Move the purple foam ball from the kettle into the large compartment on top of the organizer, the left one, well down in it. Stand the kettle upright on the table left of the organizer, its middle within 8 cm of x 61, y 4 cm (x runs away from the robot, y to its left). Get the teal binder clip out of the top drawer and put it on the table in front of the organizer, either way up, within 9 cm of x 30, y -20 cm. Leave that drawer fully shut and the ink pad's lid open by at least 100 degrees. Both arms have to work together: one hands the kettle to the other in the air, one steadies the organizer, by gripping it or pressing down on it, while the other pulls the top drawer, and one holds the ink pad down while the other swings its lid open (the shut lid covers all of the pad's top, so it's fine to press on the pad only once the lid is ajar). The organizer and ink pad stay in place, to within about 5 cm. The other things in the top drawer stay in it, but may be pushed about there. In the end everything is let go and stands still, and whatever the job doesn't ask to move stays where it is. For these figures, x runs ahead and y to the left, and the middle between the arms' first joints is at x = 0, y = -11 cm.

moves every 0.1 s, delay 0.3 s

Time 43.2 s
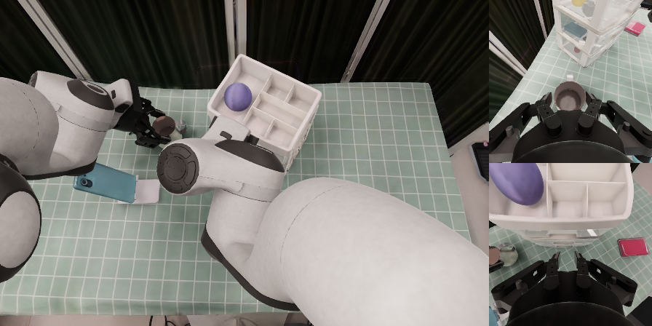C568 R496682324523589539586499449031e535553228 L446704357560579515529497404077e423573265

L498505500
L500502501
hold
hold
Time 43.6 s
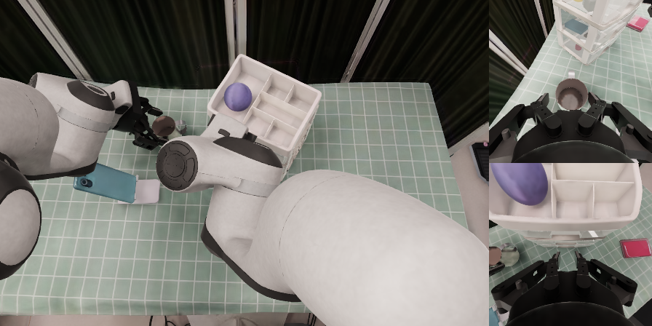C568 R495682325523589539586500450031e535553230 L445706358559579517528499404085e422574265

hold
hold
hold
hold
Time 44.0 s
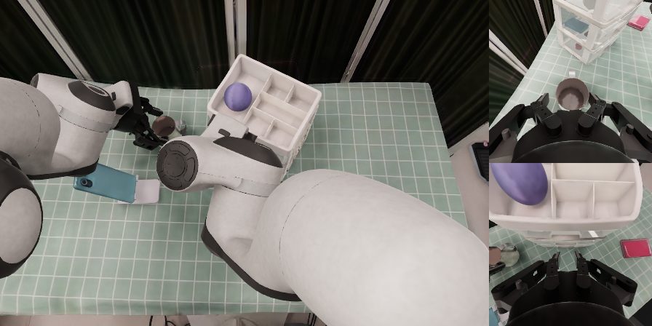C568 R495682325523589539587500450031e535553230 L445706358559579517528500404085e422574266

hold
hold
hold
hold
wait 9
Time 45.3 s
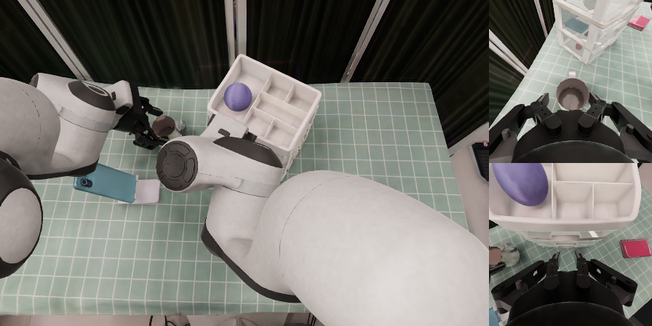C568 R495682325523589539587500450031e535553230 L445706358559579517528500404085e422574266

hold
L496494497
L491488496
L483477494
L476466490
L475456487499503500500
L477450484498506501500
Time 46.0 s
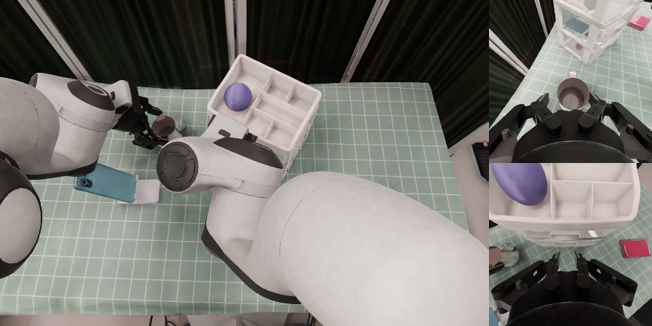C568 R495682325523589539587500450031e535553230 L444706358559579517528500404085e422574266

L493440486498515504460
L509433488498523506460
L523426493498529509460
L529423499499533511467
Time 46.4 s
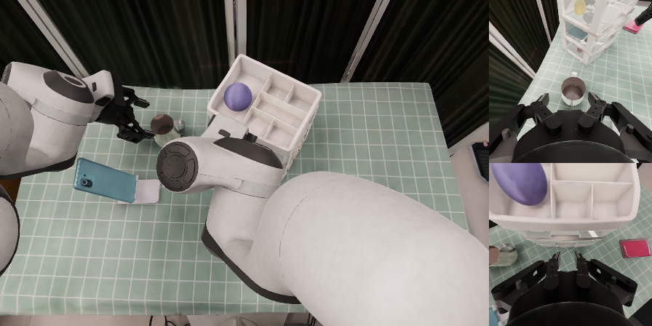C568 R495682325523589539587500450031e535553230 L437695359559579518526502403083e420569260

L530424502499534512477
L529426504499535513487
L529434507498532513500
L530441510498530513500
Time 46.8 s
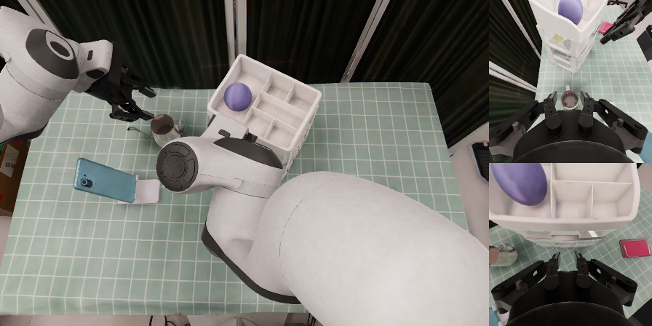C568 R495682325523589539587500450031e535553230 L444673358556583502497504400046e421564253

L535456514498524511500
L538469518498520510500
L544487523498513508500
L549499527497508507500
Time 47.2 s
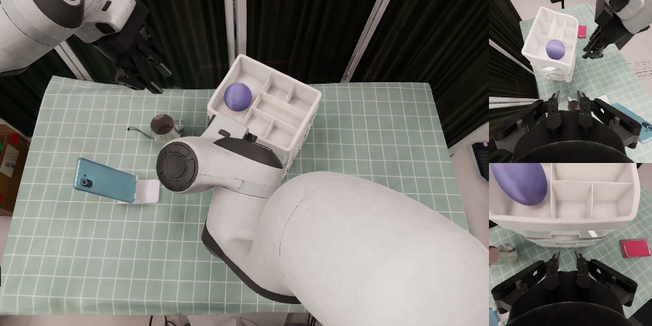C568 R495682325523589539587500450031e535553230 L456651359547587486464505407038e424563252

L553508529497504506500
L555511530497502506500
L555511531497501506500
L556509531498501506500
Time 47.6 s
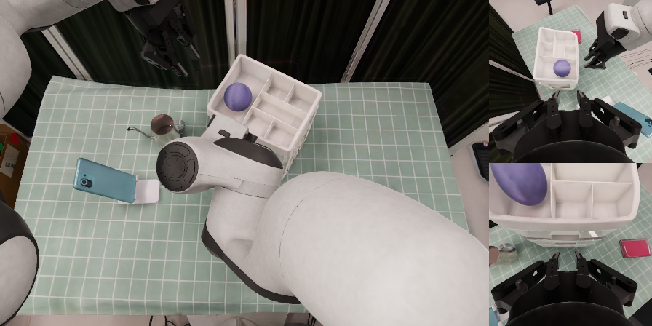C568 R495682325523589539587500450031e535553230 L472643363542589481451504413038e429568258

L550508530498500506500
L545507529499500506500
L531506525499500505500
L520505521500499505500
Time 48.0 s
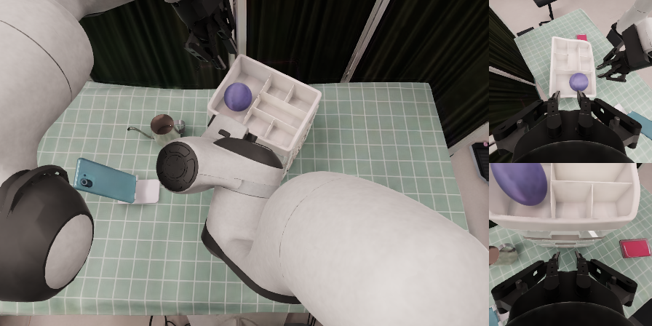C568 R495682325523589539587500450031e535553230 L492646369541589479450503414038e436578267

L506504516500499505500
L498502512500499505500
L494500508500499505500
L493499506500499505500
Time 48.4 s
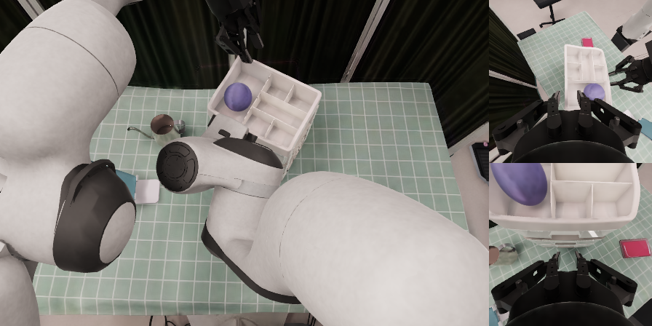C568 R495682325523589539587500450031e535553230 L504647374540589478449502414038e441590274

L493500504500499505500
L493500503500499505500
L495500504500499503500
L498498504
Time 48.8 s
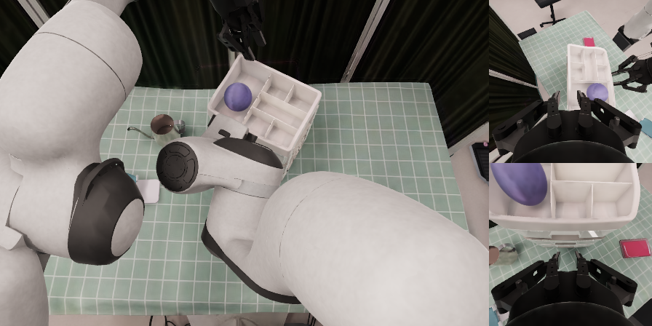C568 R495682325523589539587500450031e535553230 L505648376540589478449501414038e442594277

L500497503
L500497502
L500498500
hold
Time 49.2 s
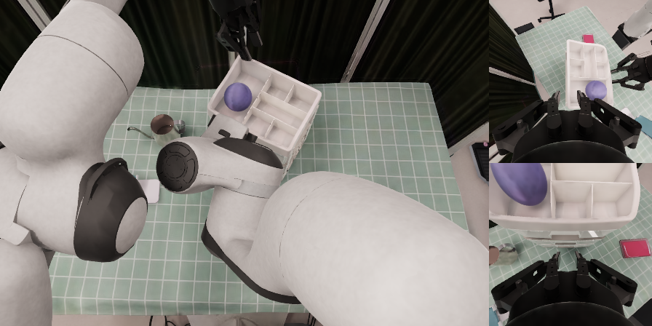C568 R495682325523589539587500450031e535553230 L503648377536590478450499414038e442596277

hold
hold
L503506497
L505513496
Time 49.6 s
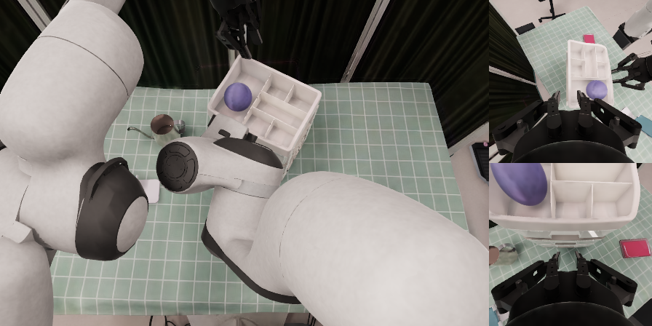C568 R495682325523589539587500450031e535553230 L503648377537590478450500413038e442597278

L508523494
L511530493
L511530492
L510526491
L505515492
L501506494
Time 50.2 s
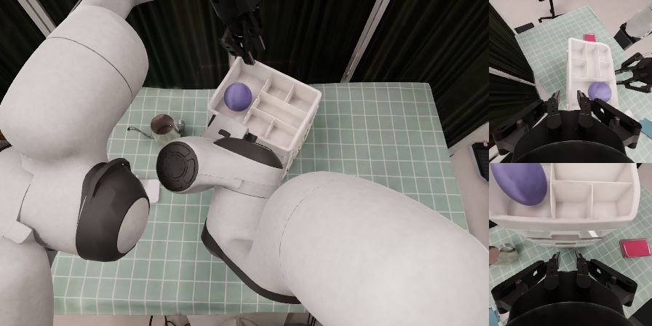C568 R495682325523589539586500450031e535553230 L505653376537590477450499413038e443597278

R502502505 L498500496
R504503510 L497497496
R506506517 L497497496502502500462
R507508523 L497498496502502500462
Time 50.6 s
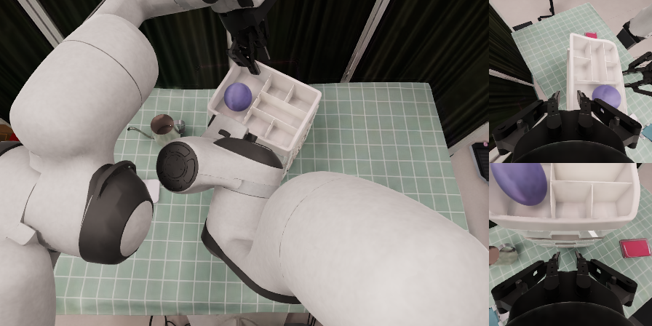C568 R495682325523589539586500450031e535553230 L508659375537590477451498413038e444597277

R508509525 L496501495501502501466
R508509525 L496506494500501501476
R506508522 L496510494499501501485
R505506519500497499500 L497512495499500501495
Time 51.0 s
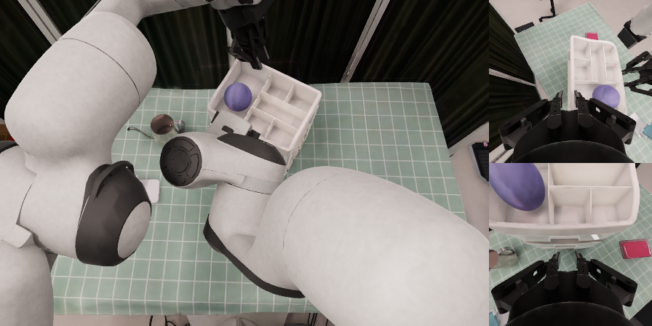C568 R497682327523589539586500448031e536554231 L508657376538590479450500413019e444595277

R503505517500496499500 L497512496498500501495
R503504515500496499500 L498513496498500501495
R503503514500496499500 L498514496
R504503514500496499500 L498514496
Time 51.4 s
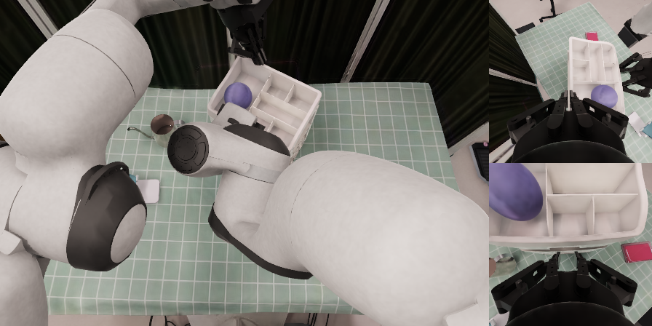C568 R499683331523589538585500447031e536555235 L508656375538590480450502414005e443593275

R503504512500496499500 L498514496
R502504511500496499500 L498514496
R501504509500496499530 L498514497497501501495
R501504509500496499530 L499514497497501501495
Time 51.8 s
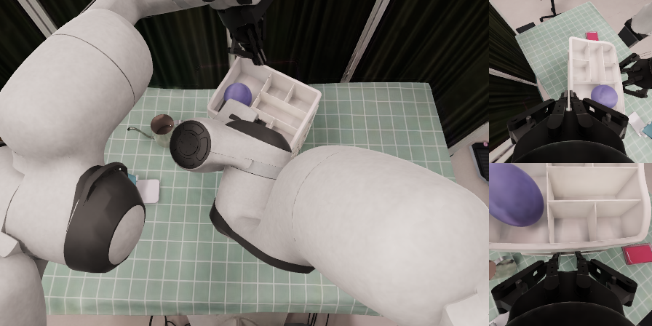C568 R500683333523589538585500447031e537555236 L508656375538591481450502413005e443592275

R501503509500496499527 L499514497497501501495
R501503509500496499518 L499514497497501501495
R504503507500497499509 L498514497497501501495
R503500506500498499506 L499514497497501501495
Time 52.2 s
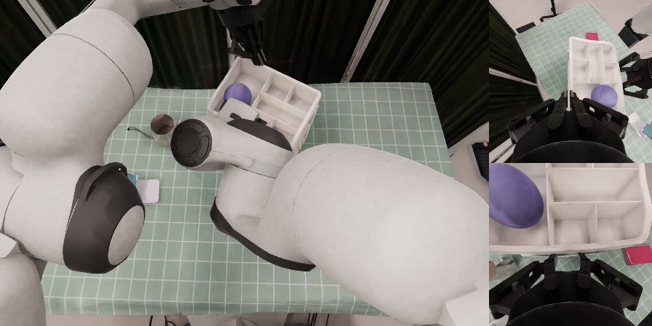C568 R500683334523589538585501447048e537555236 L508656375538591481450502413005e443591275

R502496505 L499514497
R501494504 L498514497
R501494504 L498514497
R501494504 L499514497497501501495
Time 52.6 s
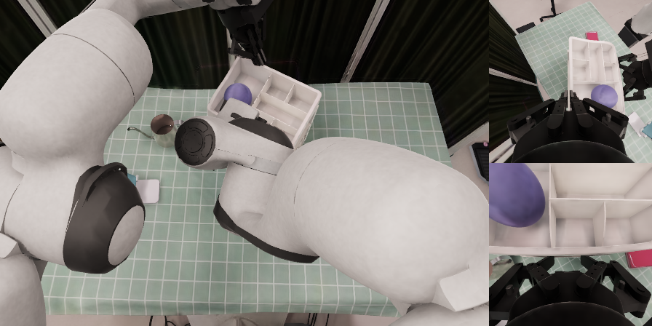C568 R500686335522590538586500450061e537556239 L508656375538591481450502413005e443591275

R501494504 L498514497497501501495
R501494504 L498514497497501501495
R501494504 L498514497497501501495
R501494504 L498514497497501501495
R501494504 L498514497497501501495
R501494504 L498514497497501501495
R501494504 L499514497497501501495
R501494504 L499514497497501501495
R501494504 L498514497497501501495
R501494504 L498514497497501501495
R501494504 L498514497497501501495
R501494504 L498514497497501501495
R501494504 L498514497497501501495
R501494504 L498514497497501501495
R501494504 L498514497497501501495
R501494503 L498514497497501501495
R501494504 L498514497497501501495
R501494504 L498514497497501501495
R501494504 L499514497497501501495
R500494500 L499514497497501501495
R498495496 L498514497497501501495
R495495490 L499514497497501501495
R493495484 L498514497497501501495
R488495475 L498514497497501501495
R484496466 L498514497497501501495
R481498458 L499514497
R482501451 L499514497
R487503455500503500500 L499514497
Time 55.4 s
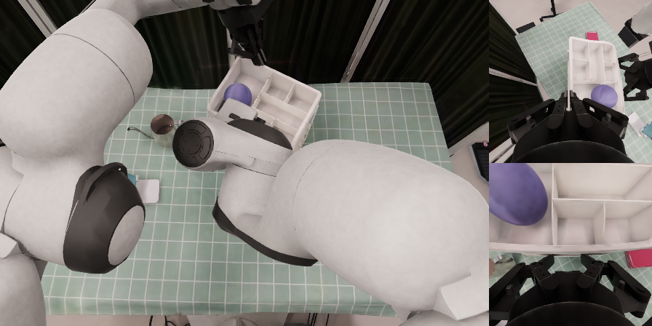C568 R499685334522590539587500451061e537556237 L508656375538591481450502413005e443591275

R492503461499504500500 L499514497
R498503470499505499500 L499514497
R501503476499505500500 L499514497
R502504479499505500500 L498514497
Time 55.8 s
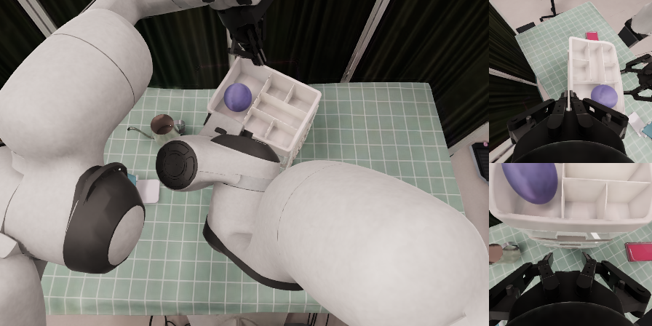C568 R493684327521589540589500454061e535554233 L508656375538591481450502413005e443591275

R502505480499505500500 L498514497
R502505480499505500500 L499514497
R501505481499505500500 L499514497
R501503483499504500500 L499514497
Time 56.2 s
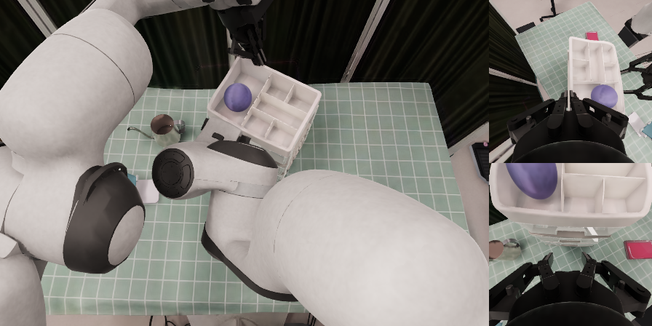C568 R492683325521589541589500454061e535554231 L508656375538591481450502413005e443591275

R501501488499503499500 L498514497
R501499494 L499514497
L499514497
L499514497
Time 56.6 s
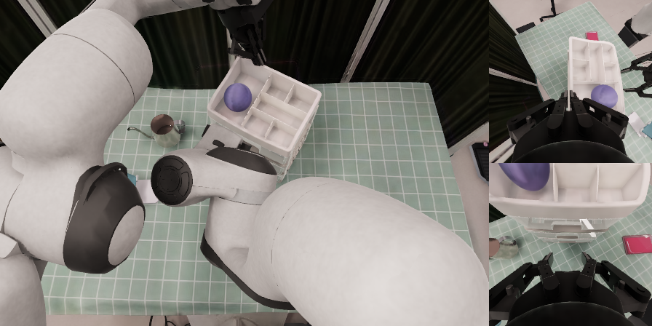C568 R492685321522589539587500451061e535553230 L508656375538591481450502413005e443591275

R500501502 L499514497
R500502502 L499514497
R499502502 L498514497
R499502502 L499514497
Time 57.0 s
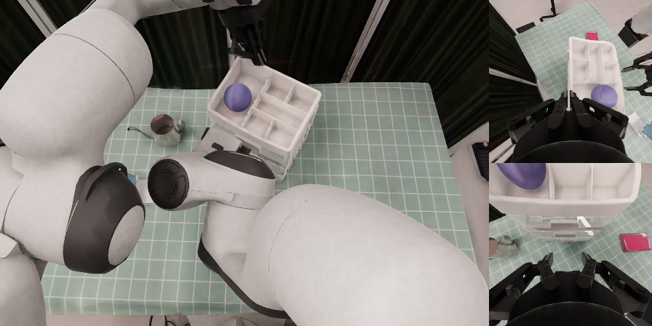C568 R492684319523589539586499450061e534553228 L508656375538591481450502413005e443591275

R499502502 L499514497
R499502502 L498514497
R499502502 L498514497
R499502502 L498514497
R502501508500500500481 L499514497
R505501514500500500481 L499514497
R509500523500500500484 L499514497
R512500530500499500494 L498514497
R513501533 L499514497
R513501534 L499514497
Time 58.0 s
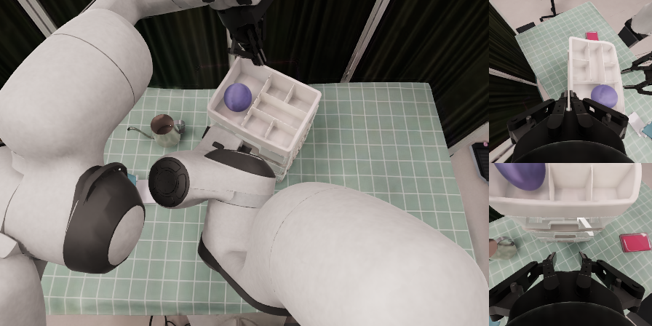C568 R493684321523589539586500449045e535553229 L508656375538591481450502413005e443591275

R511502529500497500500 L499514497
R508502524500497500500 L498514497
R506501519500496500500 L498514497
R503501515501496500500 L498514497
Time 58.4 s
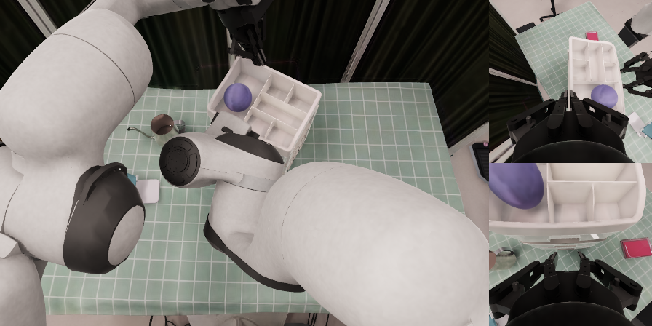C568 R497684328524589538585500447042e536554233 L508656375538591481450502413005e443591275

R503500513501496500500 L498514497
R503500512501496500500 L499514497
R502500511501496500500 L499514497
R501499509501496500500 L499514497
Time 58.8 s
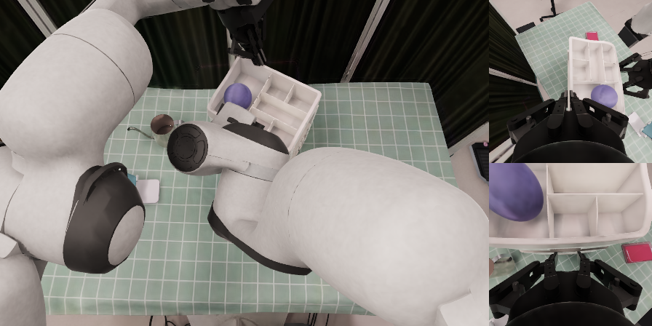C568 R499684332524590538585499447042e536555236 L508656375538591481450502413005e443591275

R500499508501496500500 L499514497
R500499507501496500500 L498514497
R500499507501496500500 L498514497
R500500507500496500500 L499514497
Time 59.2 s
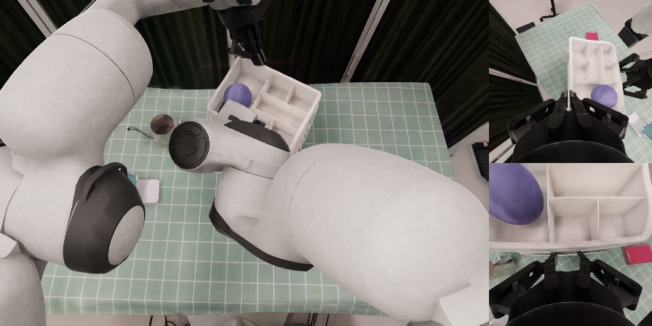C568 R500684333524589538585499447042e536555237 L508656375538591481450502413005e443591275

R500500506500497501500 L499514497
R500500504 L498514497
R499501503 L499514497
L499514497
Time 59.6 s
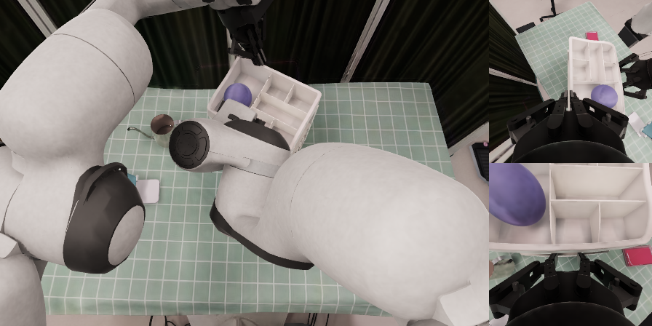C568 R500684334524589538586499449042e536556237 L508656375538591481450502413005e443591275

L498514497
L499514497
L499514497
R500500501 L499514497
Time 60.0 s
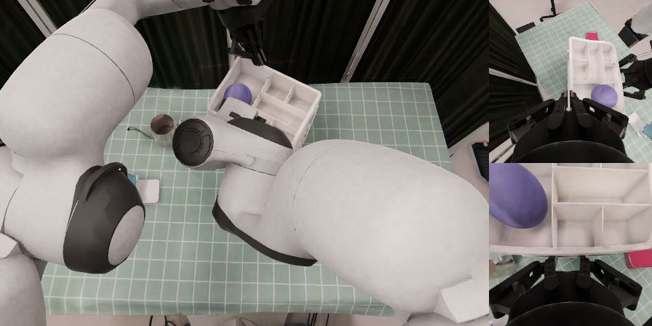C568 R500684335523589539587500450042e537556238 L508656375538591481450502413005e443591275

R501500501 L498514497
R501500501500500500517 L499514497
R501500501500500500517 L499514497
R501500502500500500515 L498514497497501501495
R502499502500501499507 L499514497497501501495
R502499502500501499507 L499514497497501501495
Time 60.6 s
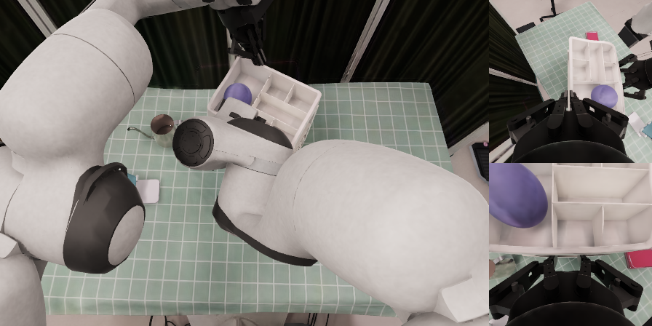C568 R500685335522589539587500450048e537556238 L508656375537591481450502413005e443591275

R502499502500501499507 L499514497497501501495
R502499502500501499507 L499514497497501501495
R502499502500501499507 L499514497497501501495
R502499502500501499507 L499514497497501501495
R502499502500501499507 L499514497497501501495
R502499502500500499507 L499514497497501501495
R502499502500500499507 L499514497497501501495
R502499502500500499507 L499514497497501501495
R502499502500500499507 L499514497497501501495
R502499502500500499507 L499514497497501501495
R502499502500500499507 L499514497497501501495
R502499502500500499507 L499514497497501501495
R502499502500500499507 L499514497497501501495
R502499502500500499507 L499514497497501501495
R502499502500500499507 L499514497497501501495
R502499502500500499507 L499514497497501501495
R502499502500500499507 L499514497497501501495
R502499502500500499507 L499514497497501501495
R499499498500500499507 L499514497497501501495
R497499494500500499507 L499514497497501501495
R492499486500500499507 L499514497497501501495
R487499477500501499507 L499514497497501501495
R481499467500501499507 L499514497497501501495
R476499457500500500507 L499514497497501501495
R471499449501500500507 L499514497497501501495
R469499445500500501507 L499514497497501501495
R468499444500500501507 L499514497497501501495
